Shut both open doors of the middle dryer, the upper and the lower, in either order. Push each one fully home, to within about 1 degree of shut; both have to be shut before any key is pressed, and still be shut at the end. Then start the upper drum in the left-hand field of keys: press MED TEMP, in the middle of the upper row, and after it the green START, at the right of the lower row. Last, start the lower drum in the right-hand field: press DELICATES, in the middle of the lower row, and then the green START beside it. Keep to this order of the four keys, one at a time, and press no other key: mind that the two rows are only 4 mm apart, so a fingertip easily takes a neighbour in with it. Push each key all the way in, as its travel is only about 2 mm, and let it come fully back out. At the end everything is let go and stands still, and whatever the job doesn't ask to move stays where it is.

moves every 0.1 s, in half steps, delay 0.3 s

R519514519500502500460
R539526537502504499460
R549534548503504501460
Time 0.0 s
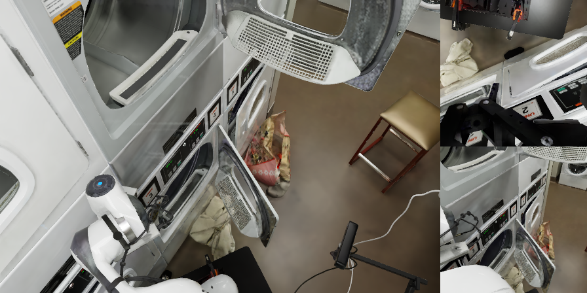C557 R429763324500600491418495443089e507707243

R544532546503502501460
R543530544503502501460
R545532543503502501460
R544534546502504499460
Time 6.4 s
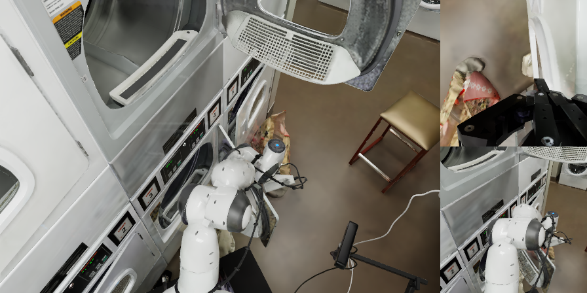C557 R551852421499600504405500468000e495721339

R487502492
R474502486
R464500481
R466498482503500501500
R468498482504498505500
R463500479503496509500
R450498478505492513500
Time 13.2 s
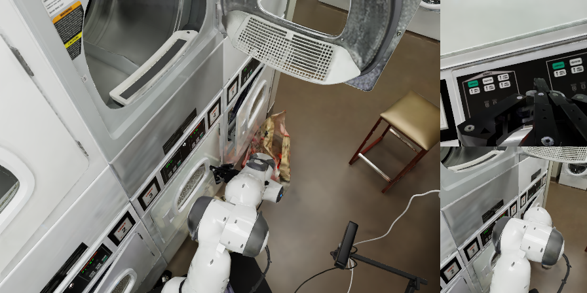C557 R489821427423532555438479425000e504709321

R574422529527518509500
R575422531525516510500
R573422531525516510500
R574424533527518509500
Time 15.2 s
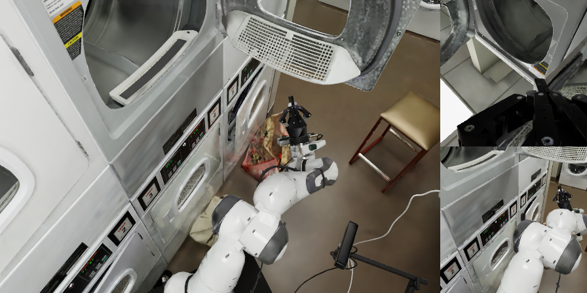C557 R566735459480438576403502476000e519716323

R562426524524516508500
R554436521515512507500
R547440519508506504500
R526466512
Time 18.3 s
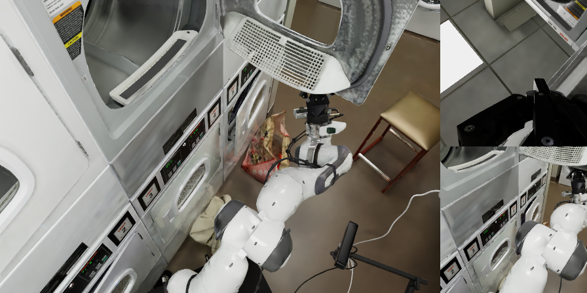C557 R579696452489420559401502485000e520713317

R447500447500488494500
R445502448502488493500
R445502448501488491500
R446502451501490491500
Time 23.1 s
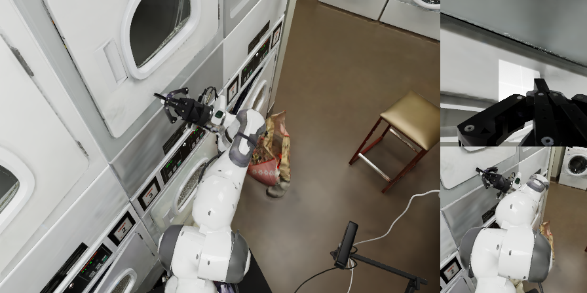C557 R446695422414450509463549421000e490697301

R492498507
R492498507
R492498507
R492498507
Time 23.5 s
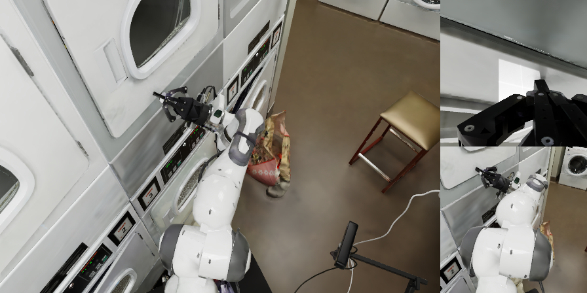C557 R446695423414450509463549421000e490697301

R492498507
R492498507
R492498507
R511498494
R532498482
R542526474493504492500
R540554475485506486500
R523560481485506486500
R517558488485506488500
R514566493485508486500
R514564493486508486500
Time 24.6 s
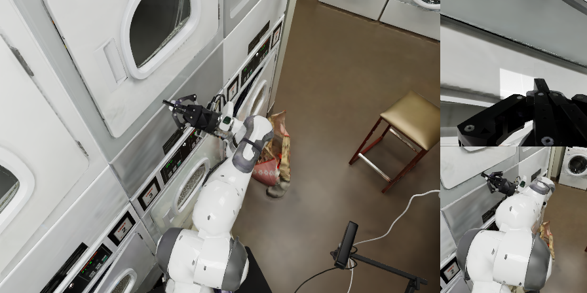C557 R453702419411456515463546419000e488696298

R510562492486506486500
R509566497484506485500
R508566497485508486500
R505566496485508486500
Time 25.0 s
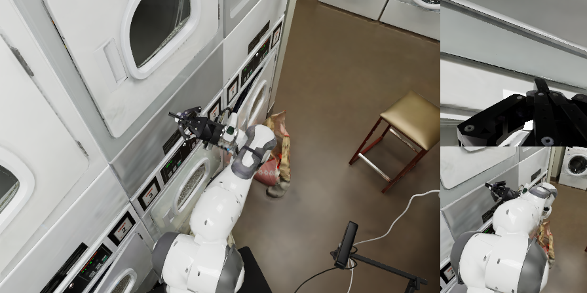C557 R456715417409467524464541416000e486695294

R505568496485506486500
R506566498485506486500
R506564500485506486500
R503568501484508485500
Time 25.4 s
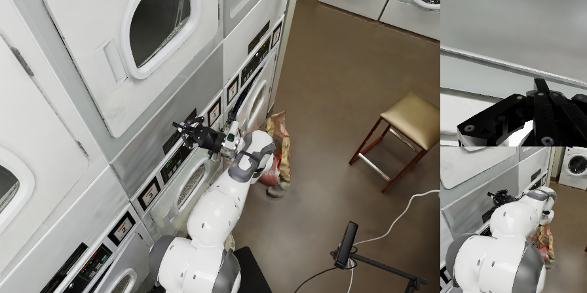C557 R458729417407479531463534414000e484695292

R500564500486506486500
R500566500485506488500
R501568502485508486500
R501566502485508486500
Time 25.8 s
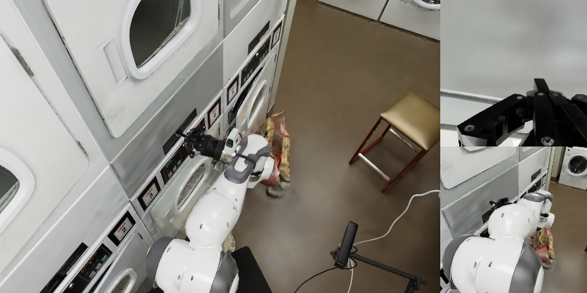C557 R459743417407493537462528412000e483695291

R498564501485506486500
R499568503484506485500
R498566505486506486500
R496566506485506486500
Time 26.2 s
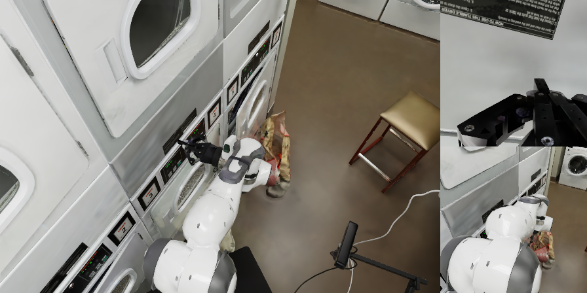C557 R459757417409506542460521411000e482695291

R498570505483506487500
R498568505485506486500
R495566504486506486500
R496568506485508486500
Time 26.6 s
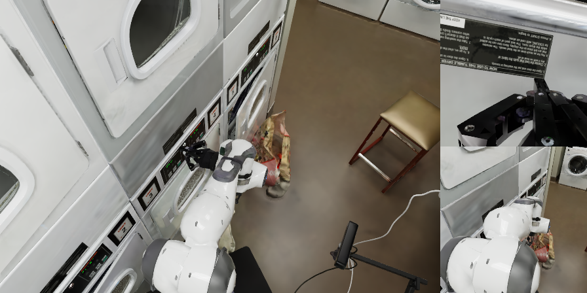C557 R459771418413520544458515411000e481695291

R494566506485508486500
R494568506485506486500
R496570506485506486500
R494566506485506486500
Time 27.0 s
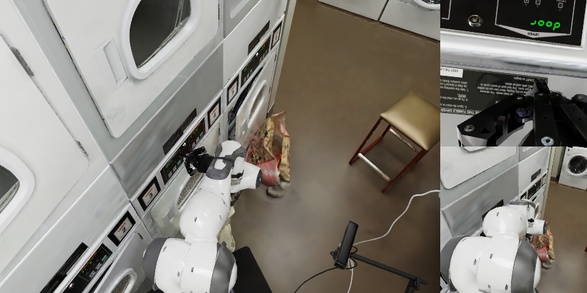C557 R458785418418534546455509411000e482695294

R493566509485506486500
R491564510485506486500
R491562510485506488500
R494538506491504493500
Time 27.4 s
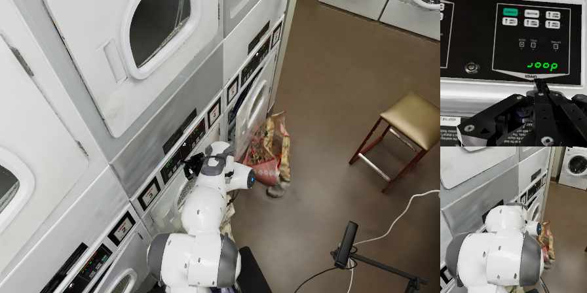C557 R457799419424547545451504413000e484696298

R496526506
R496526506
R493534505499500498500
R496528508
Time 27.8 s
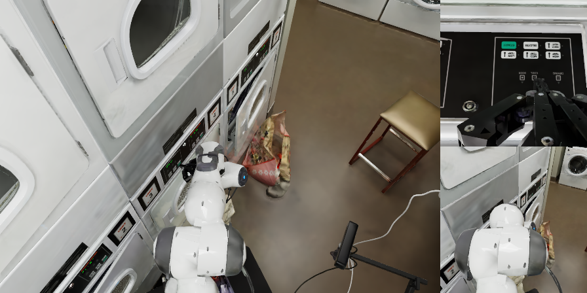C557 R456810420429556543448500414000e488698303

R496516506
R495514504
R495516504
R496514506e497504514
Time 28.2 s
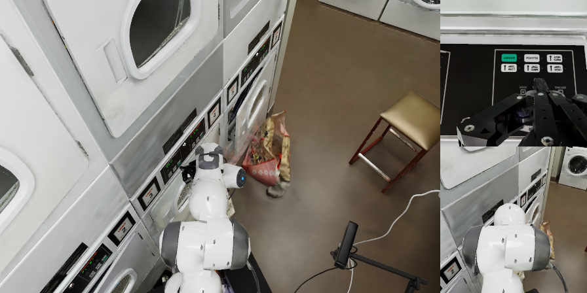C557 R455815421430557542448500414000e490699307

R496514506500502500500e496504512
R495510504
R501506502
hold
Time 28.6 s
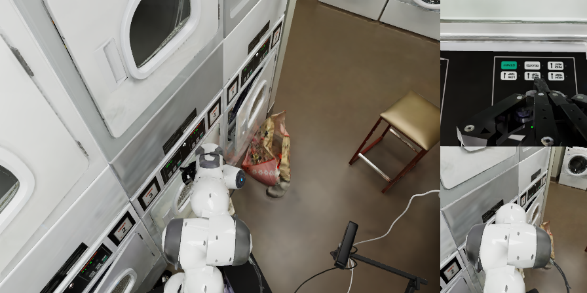C557 R454818421430557543448500414000e491700309

hold
hold
hold
hold
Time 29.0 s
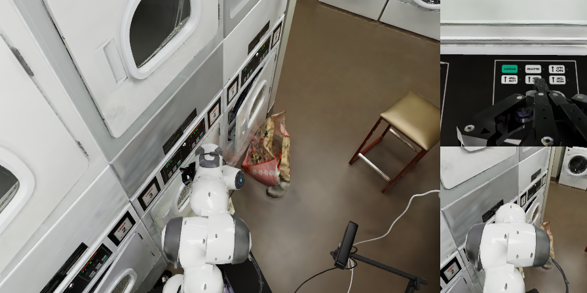C557 R455819421430557543448500415000e491700310

hold
R481522511
R463544522
R471540519
R488514513
R496490508
R487494505
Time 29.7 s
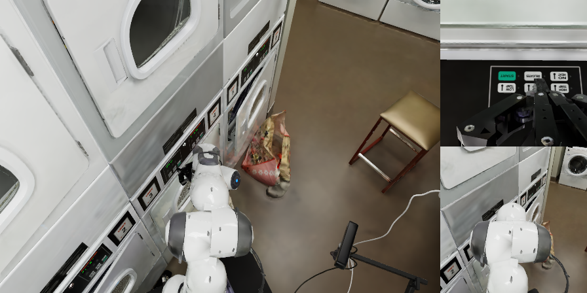C557 R450825424430557543448500415000e493702314

R487502505
R492502507
R488500508
R486498509
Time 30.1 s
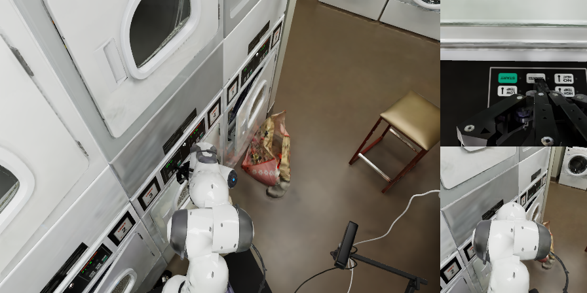C557 R448825425430557543448500415000e493703317

R484498508
R503496497
R522496484
R532510507
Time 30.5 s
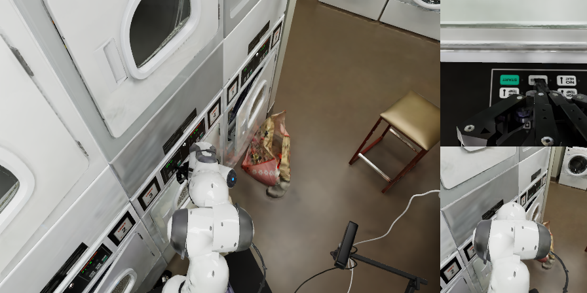C557 R448825426430557543447500415000e493704317

R536526536
R521530554
R506520534
R491500510
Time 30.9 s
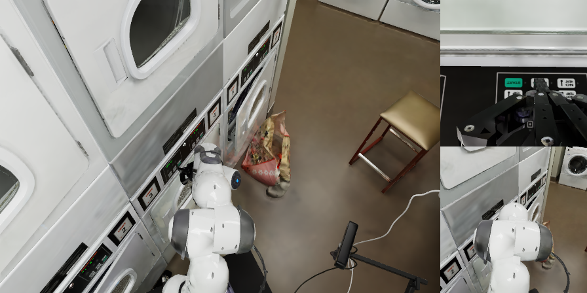C557 R452826426430557543447500415000e495704317

R484494502
R489500504
R492500507
R490500508
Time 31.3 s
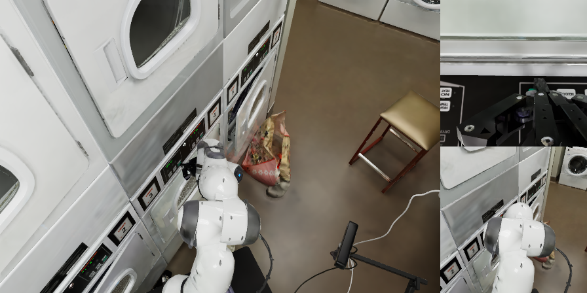C557 R453829432430556543448500415000e498708324

R488500507
R486498507
R505498496
R522498484
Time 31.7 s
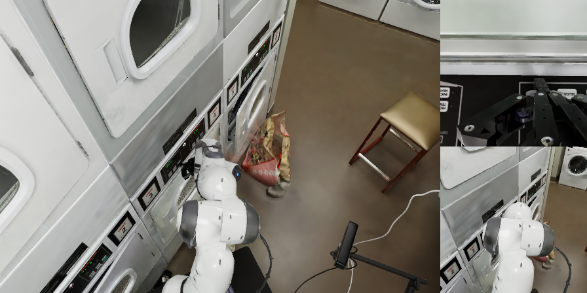C557 R452830433430557543448500415000e498708324

R543498506
R553498534
R544498557
R537504557
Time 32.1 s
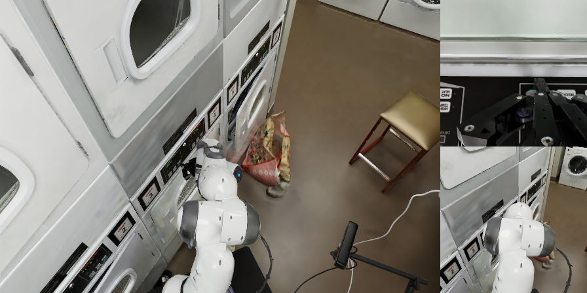C557 R455830432430557543447500415000e499709324

R537504557
R536500559
R529502562e505532537
R527502565e501534538
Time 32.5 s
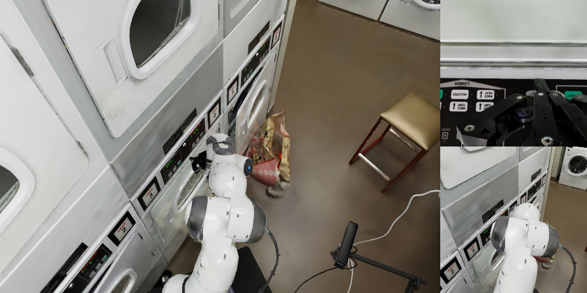C557 R465829442430556544447500415000e503713328

R524500566
R522502560
R521504552
R505500532
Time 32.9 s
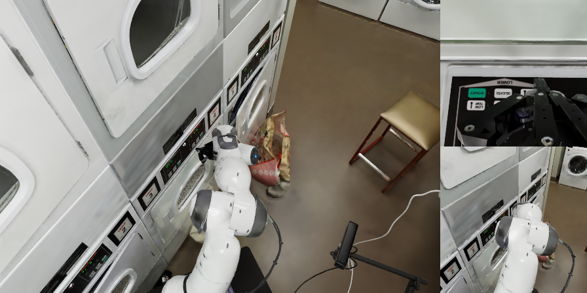C557 R471829455430556544447500415000e505719335

R491500516
R484500504
R489500506
R491500505
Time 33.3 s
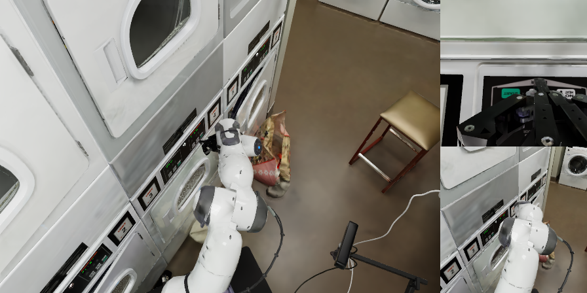C557 R473830464430556543448500415000e506725340

R490500508
R490500508
R488500508
R507500495
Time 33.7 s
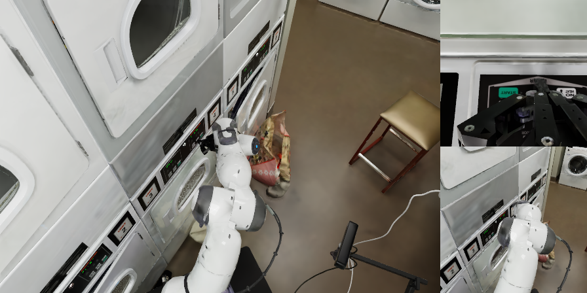C557 R472830465430557543448500415000e505725340

R526498482
R536498511
R536496542
R517500553
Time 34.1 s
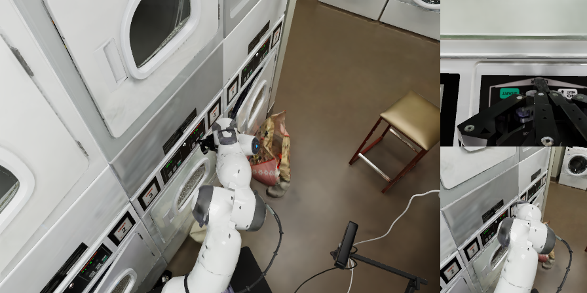C557 R473830465430557543448500415000e506726341

R499508528
R489500506
R487496505
R488498507
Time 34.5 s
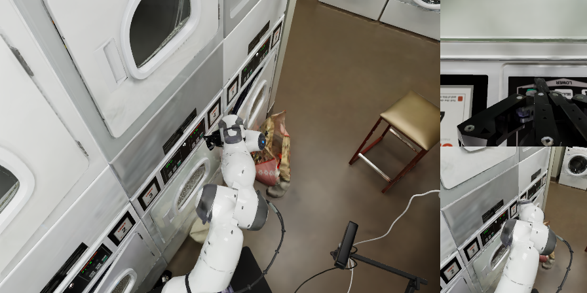C557 R478830471430556543448500415000e508730343

R490500508
R490500508
R489500506
R488500507
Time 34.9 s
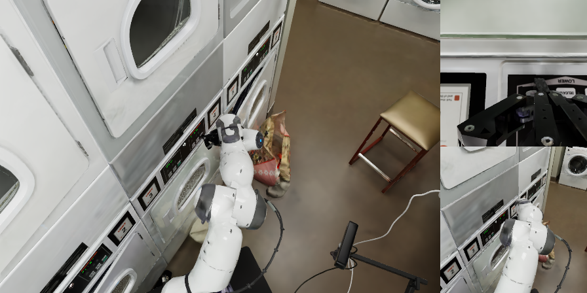C557 R476830472430557543448500415000e507731344

R507500495
R526500482
R545482467497500499540
R553462453498498501540
R551438446499498498540
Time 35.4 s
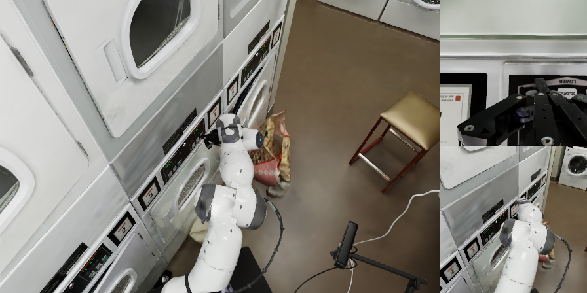C557 R477830472430557543448500415000e507730343

R550436439499500498540
R543440442499500498540
R533444450500498500540
R514472474500500500540
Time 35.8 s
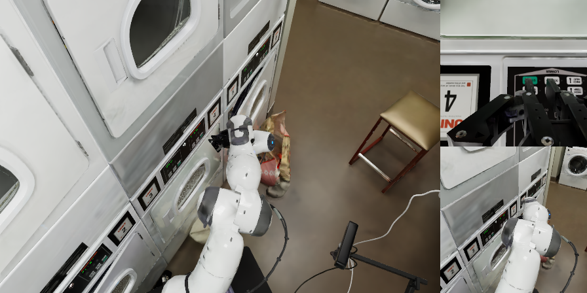C557 R488821463430557543448500415025e509723337

R504494488498500501540
R496506499498500501533
R498502501499500498524
R501498502499500498515
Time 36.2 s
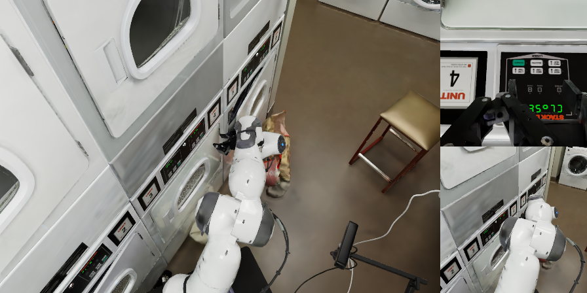C557 R494812456430557543448500415060e509715329

R500498500499500498506
hold
hold
hold
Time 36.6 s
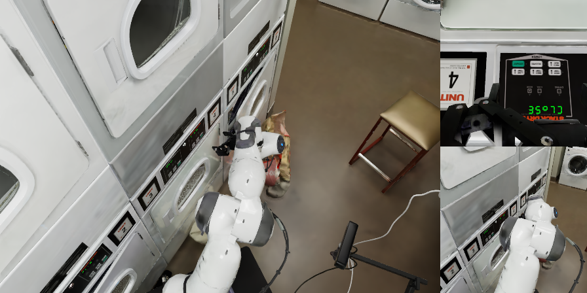C557 R493813456430557543448500415089e509716329

hold
hold
hold
hold
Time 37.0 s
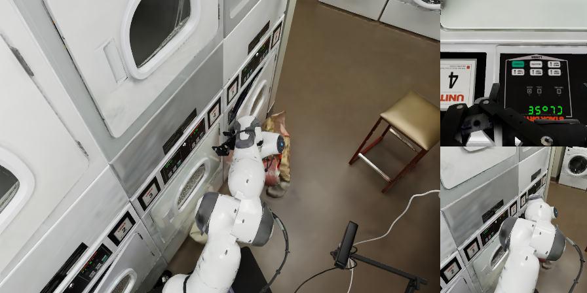C557 R493813456430557543448500415089e509715329

hold
hold
hold
hold
